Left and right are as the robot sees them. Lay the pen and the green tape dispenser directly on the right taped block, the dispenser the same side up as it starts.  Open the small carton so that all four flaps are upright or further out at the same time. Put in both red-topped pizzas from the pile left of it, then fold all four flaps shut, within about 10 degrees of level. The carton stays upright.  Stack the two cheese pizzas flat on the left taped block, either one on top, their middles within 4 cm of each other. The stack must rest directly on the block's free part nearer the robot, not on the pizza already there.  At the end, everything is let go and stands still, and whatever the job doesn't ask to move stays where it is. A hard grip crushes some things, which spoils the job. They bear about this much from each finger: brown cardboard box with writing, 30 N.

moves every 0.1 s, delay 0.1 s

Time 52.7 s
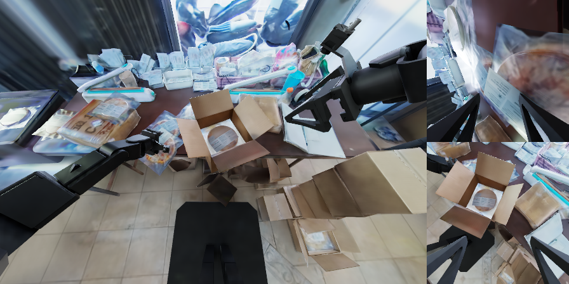C560 R549556305459582540570501572100e640525255 L434636332522569568478572434061e382570243

L490494493497499501500
L490480494497499502500
L490468497
L494458504
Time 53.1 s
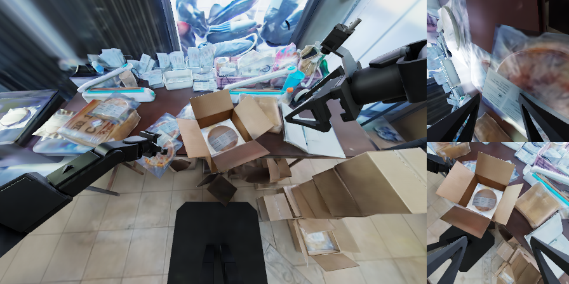C560 R549556305459582540570501572100e640525255 L432632328521574565478568430061e380568241

L495471504
L495482508504500500500
L494491507
L493493505
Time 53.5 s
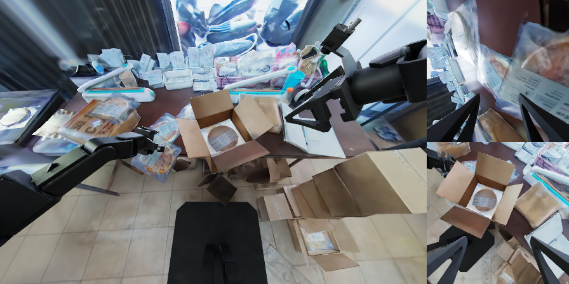C560 R549556305459582540570501572100e640525255 L433627328522573565478569431061e378565241

L492494505
L493494505
L493495504
L495495504
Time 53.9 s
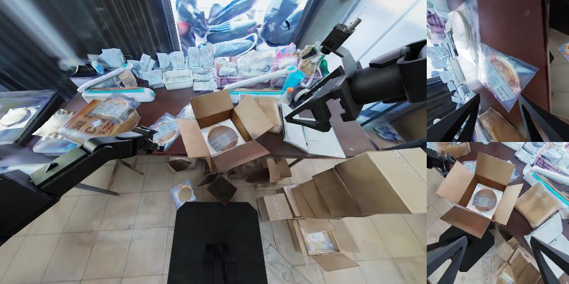C560 R549556305459582540570501572100e640525255 L432626329521572565478569431061e378564241

L497496503
L498498502
hold
hold
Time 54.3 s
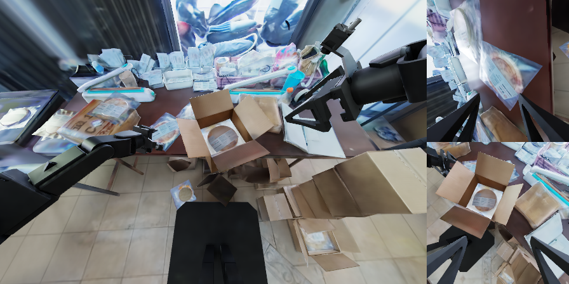C560 R549556305459582540570501572100e640525255 L431625329521572566478569432061e377564241

L494504510
L488510521
L484516526
L489522520
L503525509497500499500
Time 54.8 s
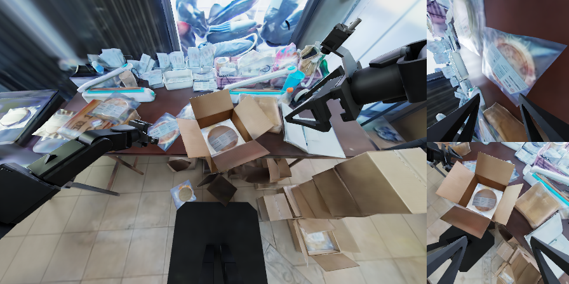C560 R549556305459582540570501572100e640525255 L423627338520571568477570433061e378564244

L507522503
L509518500
L509518499
L511518498
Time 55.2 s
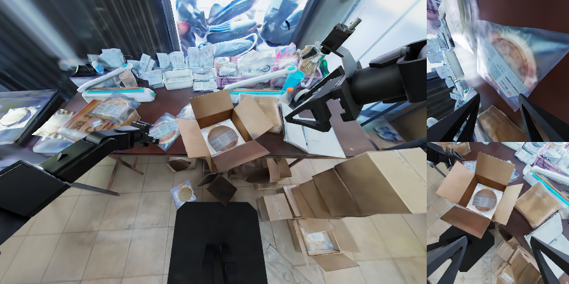C560 R549556305459582540570501572100e640525255 L423632340519572567477570432061e380566246

L512519497
L512515497
L511512496
L511510492
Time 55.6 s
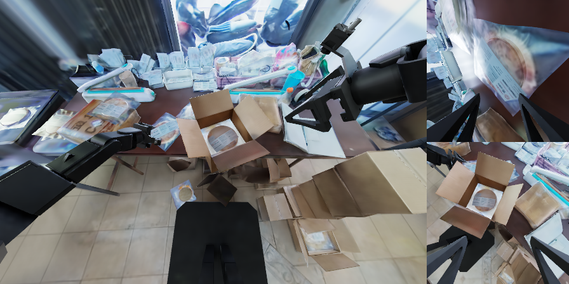C560 R549556305459582540570501572100e640525255 L423635340519572567478570432061e381567247

L511510487
L511511483
L510512479
L510513478498501498500
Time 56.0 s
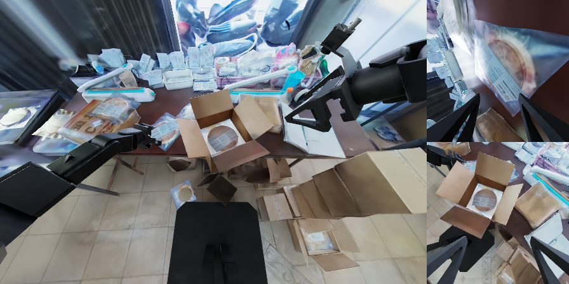C560 R549556305459582540570501572100e640525255 L424635339519571568478570433061e381568246

L508511478
L504510478
L502508480
L503507482
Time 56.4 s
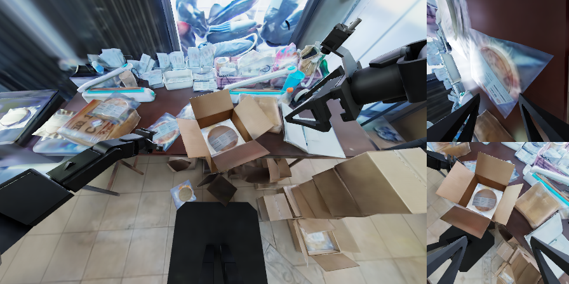C560 R549556305459582540570501572100e640525255 L425637334520571568478571433061e380568243

L504507482
L504507485
L503506489
L503491492
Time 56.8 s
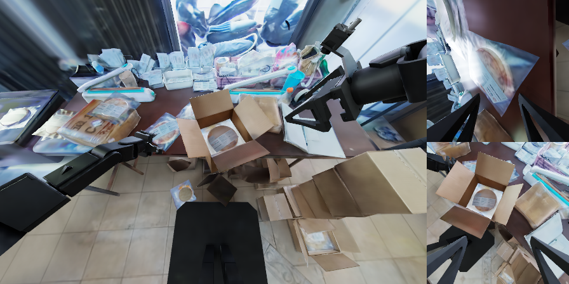C560 R549556305459582540570501572100e640525255 L426638332520571568478571433061e379567241

L503478492
L503466495
L505465497
L507479497
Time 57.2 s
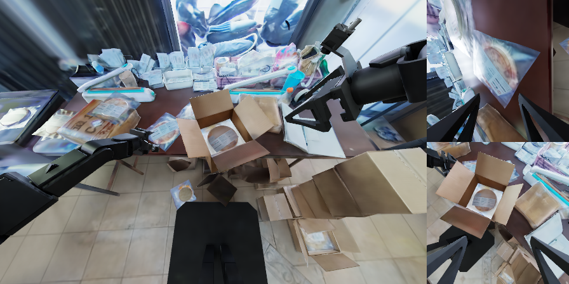C560 R549556305459582540570501572100e640525255 L425629330519572566479569431061e377563240

L506490500
L504498500
L504499499
L503499499
L504499499
L503499500
L503499500
L503499500
L503499500
L502499500
hold
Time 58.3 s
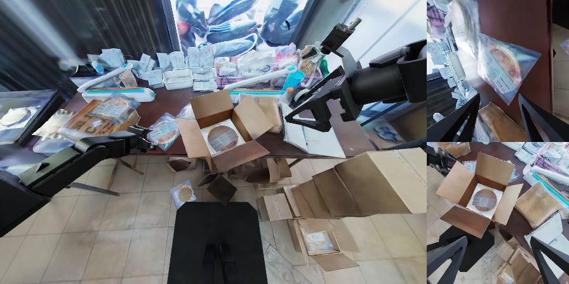C560 R549556305459582540570501572100e640525255 L426626329521572566478570432061e376562241

hold
L501506512
L500512523
L497518531
L499524527
L498524523498499501500
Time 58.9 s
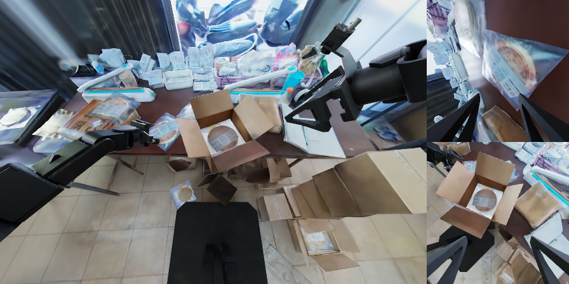C560 R549556305459582540570501572100e640525255 L426627339522570568478571433061e379565245

L497522521
L498521510
L500520502
L501515497
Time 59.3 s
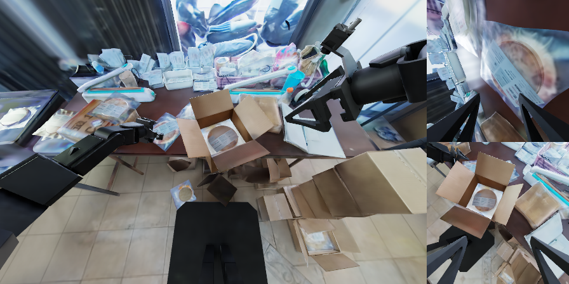C560 R549556305459582540570501572100e640525255 L426633346521571568479571433061e383568251

L501511496
L502508491
L502509485
L502509481
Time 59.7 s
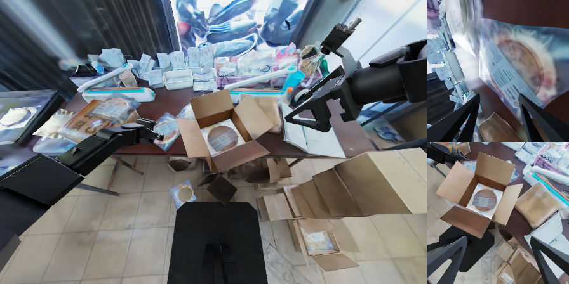C560 R549556305459582540570501572100e640525255 L426633346520570568479571433061e383569251

L501512475497501501500
L498513474497500501500
L494510476
L494509476
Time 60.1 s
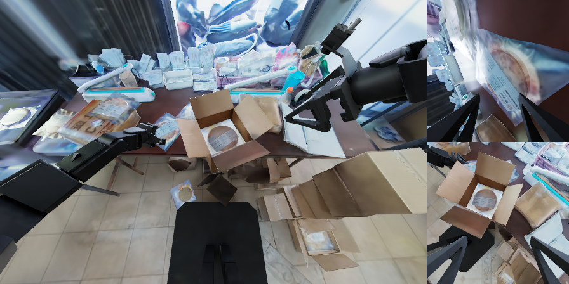C560 R549556305459582540570501572100e640525255 L428636340521571568479571433061e383569247

L495509476
L495508476
L495509477
L495508478
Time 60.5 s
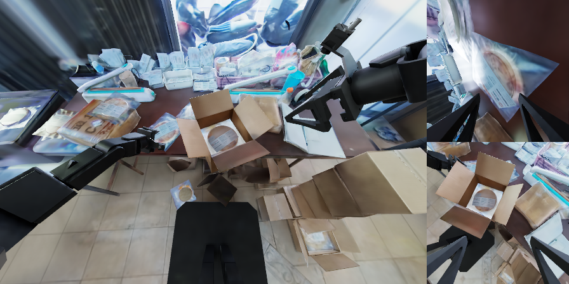C560 R549556305459582540570501572100e640525255 L428637334521571568479571433061e381569244

L495508480
L495506485
L494506489
L494491492
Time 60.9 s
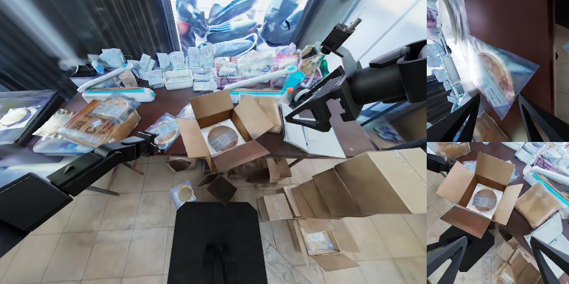C560 R549556305459582540570501572100e640525255 L428638332521571567479571433061e380568241

L494478492
L494466496
L496465498
L497479498
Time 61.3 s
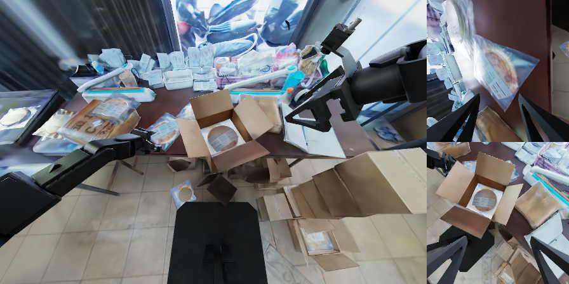C560 R549556305459582540570501572100e640525255 L427628329521573565479569430061e377564240

L497489501
L495497500
L495498500
L495498499
L496498500
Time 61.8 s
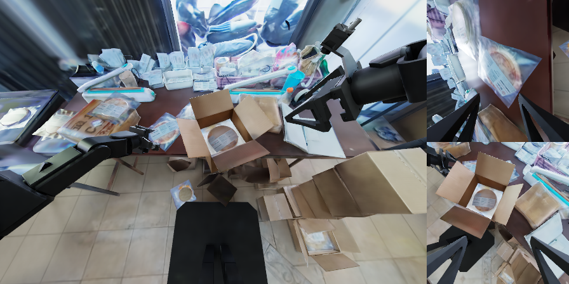C560 R549556305459582540570501572100e640525255 L427626330521572566479569431061e376562240

L497499500
hold
hold
L501503512
L503506525
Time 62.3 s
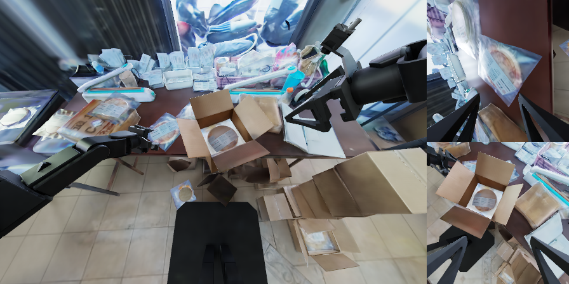C560 R549556305459582540570501572100e640525255 L427626330521572566478569431061e377563242

L504508537
L513514535
L514517531
L510516532
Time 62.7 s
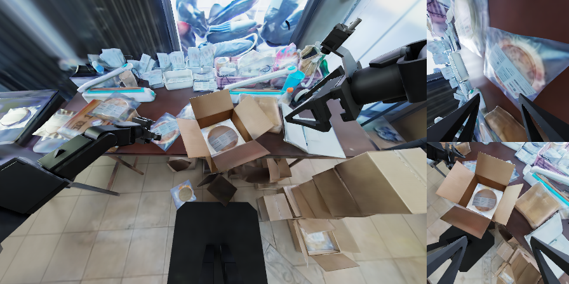C560 R549556305459582540570501572100e640525255 L427627344520571567478570432061e381566250

L511518531
L513523528
L515529518
L515532510
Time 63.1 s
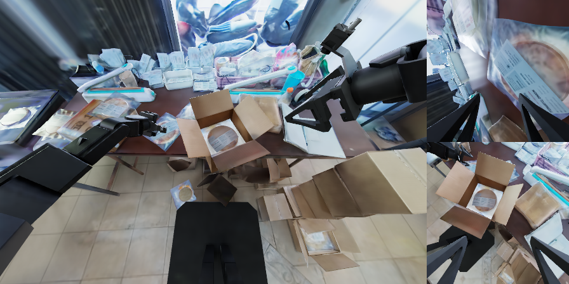C560 R549556305459582540570501572100e640525255 L429632355520571568479571433061e387570258

L511528503
L510522500
L509512500
L509509499
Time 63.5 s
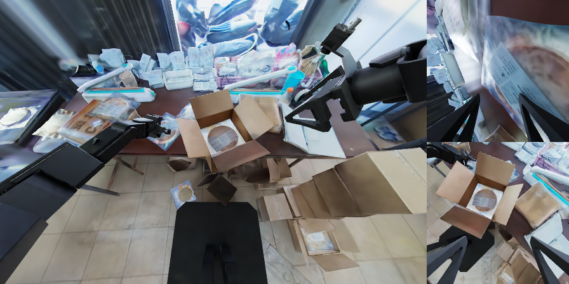C560 R549556305459582540570501572100e640525255 L430638356520571567479570432061e391572260

L509508492
L508508484
L508507478
L506508473
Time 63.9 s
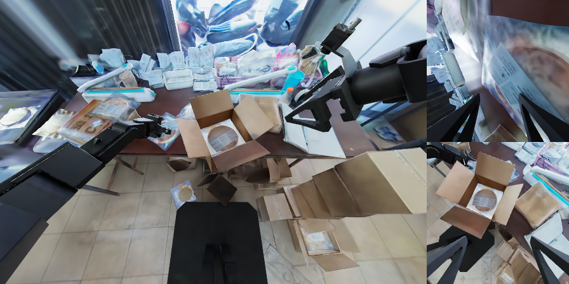C560 R549556305459582540570501572100e640525255 L431638356519571568478571433061e391573260

L500509470
L495508471
L496508471
L498507472
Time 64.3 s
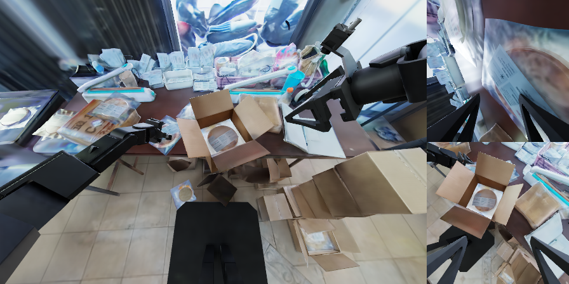C560 R549556305459582540570501572100e640525255 L432638349520570568478571433061e388573255

L498508478
L498507480
L498507481
L497508479
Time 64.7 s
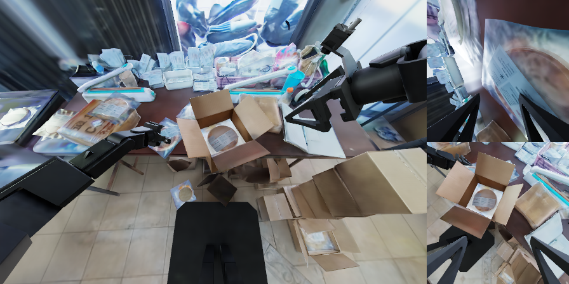C560 R549556305459582540570501572100e640525255 L432638344521570568478571433061e387573251

L497508481
L497508482
L497508481
L497508481
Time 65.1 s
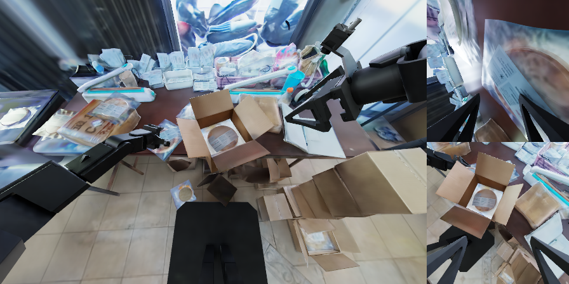C560 R549556305459582540570501572100e640525255 L432638341521570568478571434061e385572249

L498508483
L498508486
L498508488
L498508488
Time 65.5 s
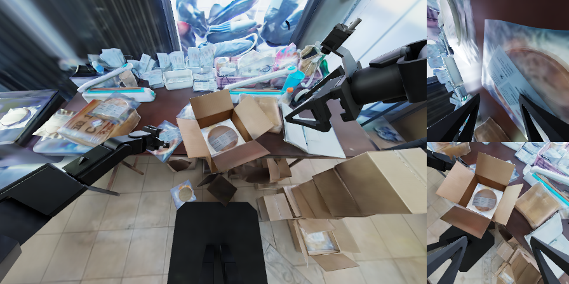C560 R549556305459582540570501572100e640525255 L432638339521570568478571434061e384572247

L498508488
L498506491
L499505494
L499505495
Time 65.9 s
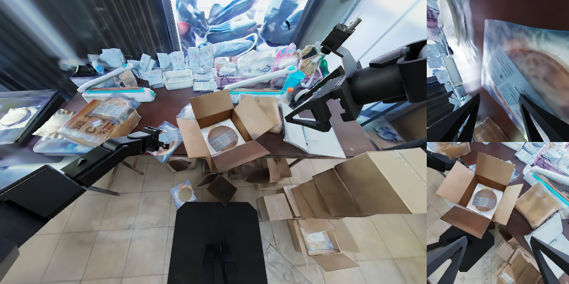C560 R549556305459582540570501572100e640525255 L432638338521570568479571433061e384572247

L499504495
L499504491
L499505486
L499504484
L500504484
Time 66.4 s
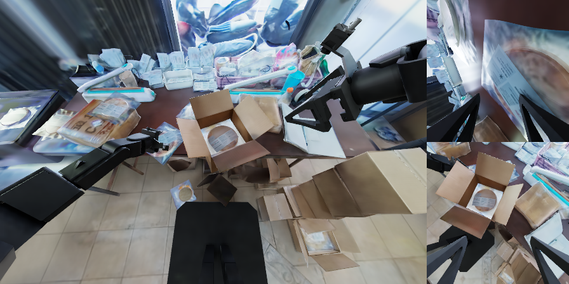C560 R549556305459582540570501572100e640525255 L431638336521570568479571433061e383571245

L500505483
L501505484
L500505488
L500504493
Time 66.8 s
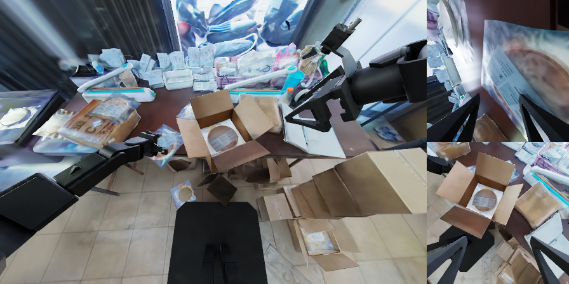C560 R549556305459582540570501572100e640525255 L431638331521570568479571433061e382570242

L500491495
L500477496
L500464501
L502454509504501500500
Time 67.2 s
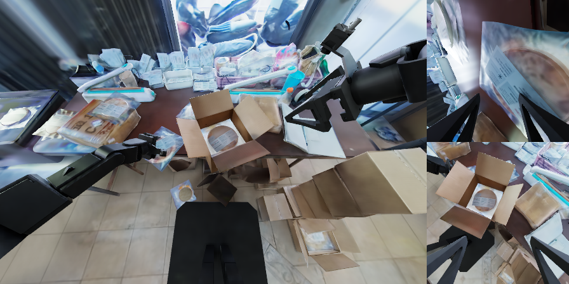C560 R549556305459582540570501572100e640525255 L430637327520574564478567429061e380568241

L504463513505501499500
L505477512505501499500
L503484512504501499500
L503485512504501499500
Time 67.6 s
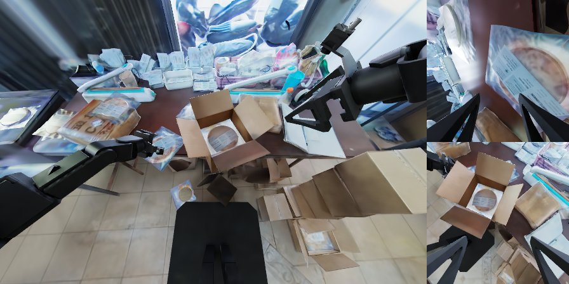C560 R549556305459582540570501572100e640525255 L430631326520574564478567429061e378565240

L502485512504500500500
L502485513504500500500
L502486511504501499500
L501491508
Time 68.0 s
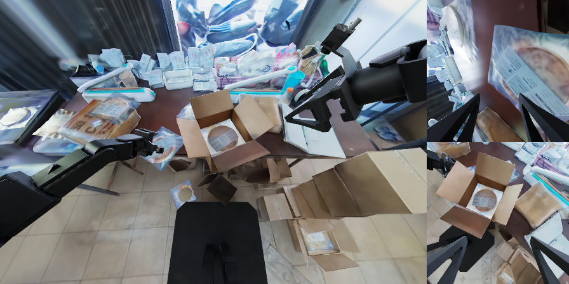C560 R549556305459582540570501572100e640525255 L431628329521573565478569431061e378565240

L500497503
L499497502
L500498502
L500498501
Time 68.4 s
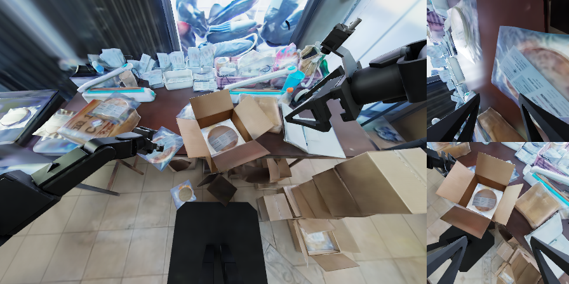C560 R549556305459582540570501572100e640525255 L431628329521572566478569431061e378565240

hold
L502500489505493500529
L503501478509487500529
L513513458507488498516
L515518455506488498500
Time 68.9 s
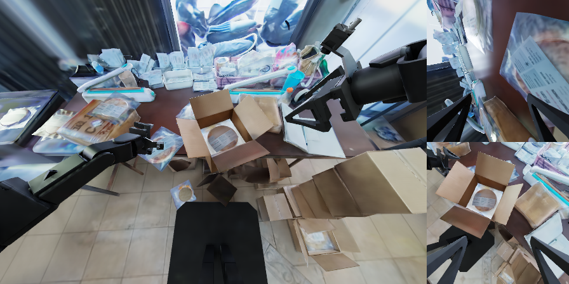C560 R549556305459582540570501572100e640525255 L428625326507562578486578439089e378567234

L518512461508487496500
L520510463509486495500
L517514460507486495500
L516514460507486496500
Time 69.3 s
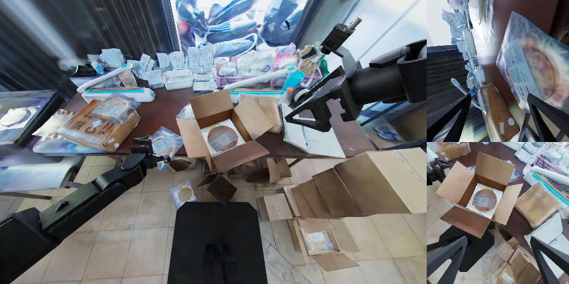C560 R549556305459582540570501572100e640525255 L431626314491547588499588452089e383575221

L514517464509488497500
L514522466510490497500
L508539469509494500500
L505550471510498502500
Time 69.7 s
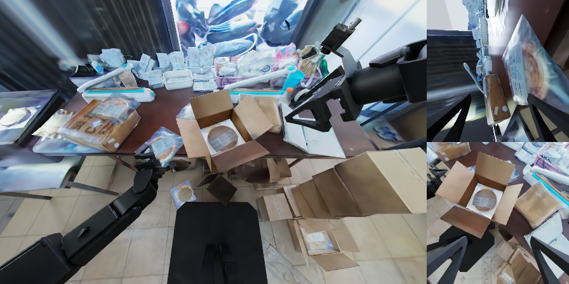C560 R549556305459582540570501572100e640525255 L435626306481525595506597476089e393585211

L503556473510498504500
L503558473509497504500
L501548488502498502500
L497536506496498502500
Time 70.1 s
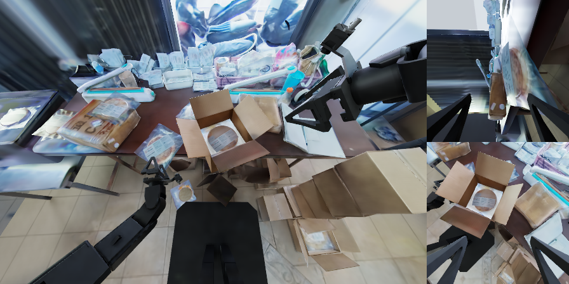C560 R549556305459582540570501572100e640525255 L435642300479507598501600493089e403593208

L495512521
L498502524
L501504516
L501508505
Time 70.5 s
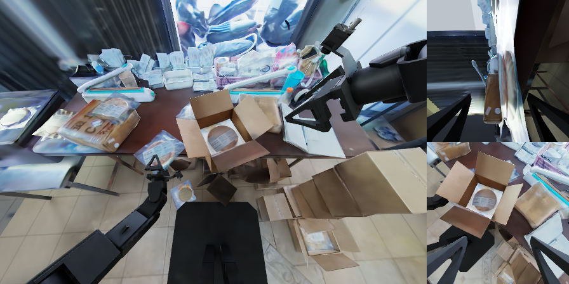C560 R549556305459582540570501572100e640525255 L433643309479506598500600494089e405595213

L502508504
L503507506
L502505507
L503505507
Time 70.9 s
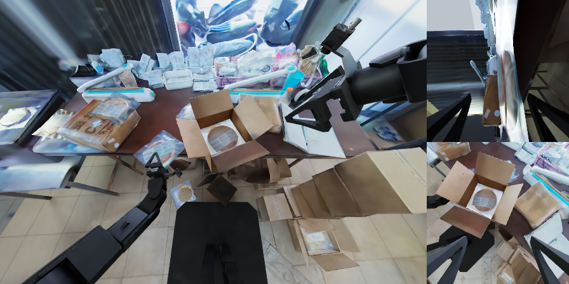C560 R549556305459582540570501572100e640525255 L432643312479506598499600494089e405596215

L502506505
L502506505
L503505505
L503505503
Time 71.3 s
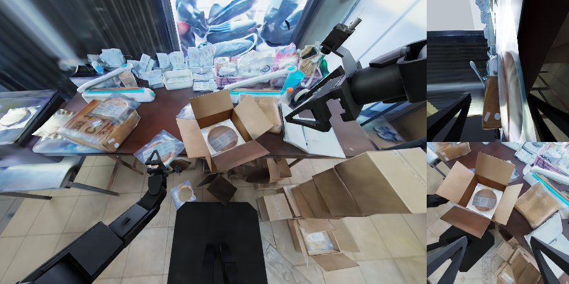C560 R549556305459582540570501572100e640525255 L431643314479506598499600493089e405596217

L504505500
L504506499
L504506498
L504506498
L504505499
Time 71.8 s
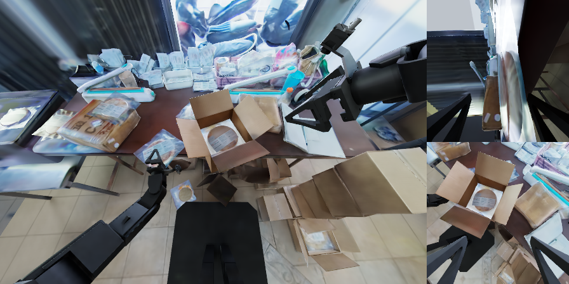C560 R549556305459582540570501572100e640525255 L431644315479507597500600493089e406596218

L504504499
L502502499
hold
hold
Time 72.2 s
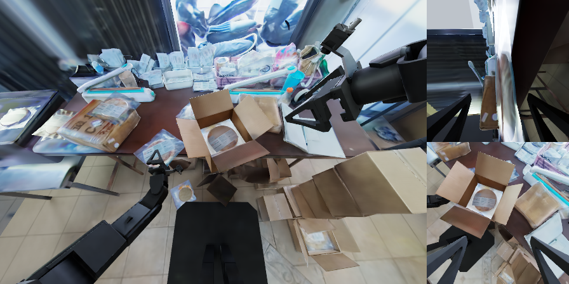C560 R549556305459582540570501572100e640525255 L432645314478508597501600492089e407597217

hold
L500500500501500500460
L500499500501500500460
L500500500500500500460
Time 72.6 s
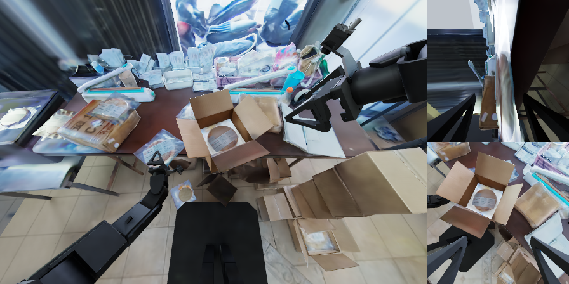C560 R549556305459582540570501572100e640525255 L432645314478508597501600493054e407597217

L500497501501500500460
L500497501501500500462
L501498501500500500479
L501498501500500500489
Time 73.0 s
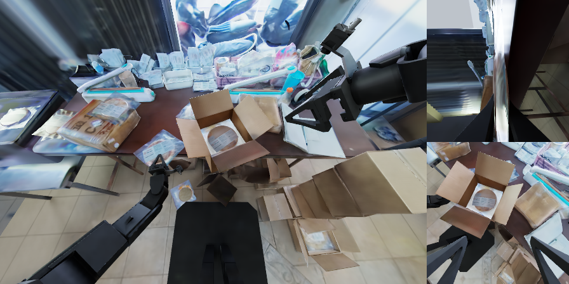C560 R549556305459582540570501572100e640525255 L432645314478508597501600492012e407597217

L500497501501500500489
L500498500501500500489
hold
hold
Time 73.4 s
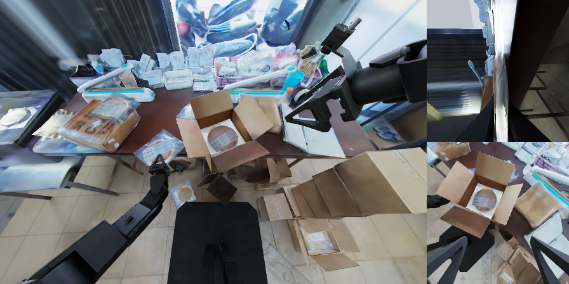C560 R549556305459582540570501572100e640525255 L432645314478507597501600493012e407597217

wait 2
L498486505
L496472510
L495459512
L490454511502502501490
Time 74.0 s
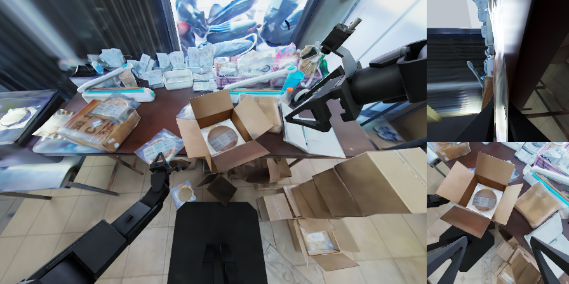C560 R549556305459582540570501572100e640525255 L433639317477509597502600491012e405595218

L490455508500502501490
L494456505500503500490
L497455503500504499490
L496457501499503500490
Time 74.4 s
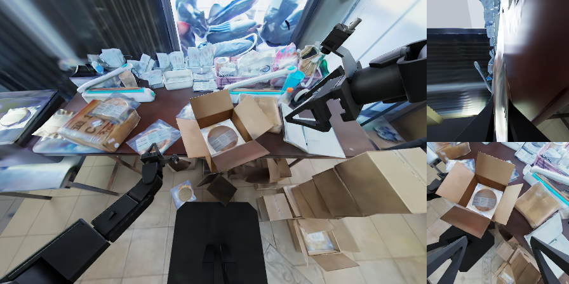C560 R549556305459582540570501572100e640525255 L431625321479511597502599489012e396589218

L496457500499504500490
L497457500499504499490
L497457500499503501490
L498457501498503501490
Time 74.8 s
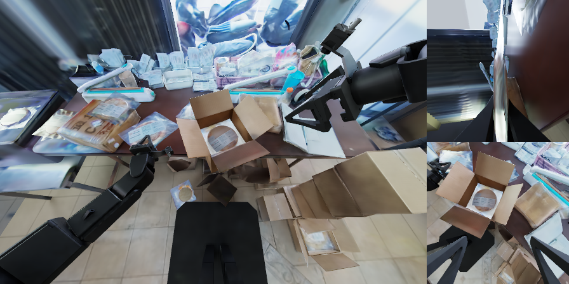C560 R549556305459582540570501572100e640525255 L429611322481515597503599485012e389582219

L499456502499504500490
L498451505501504500490
L498451505500504501490
L499452504500504501490
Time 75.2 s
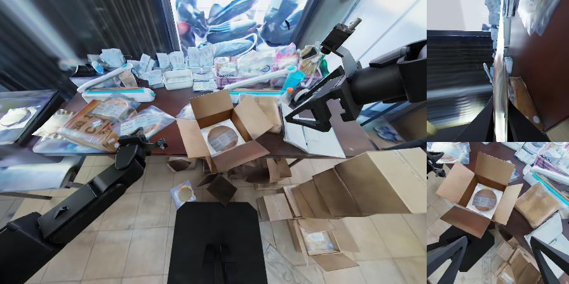C560 R549556305459582540570501572100e640525255 L428599323483520597504598480012e383575221

L499452504501504501490
L498453504500503501490
L498454504500503501490
L499452504501504502490
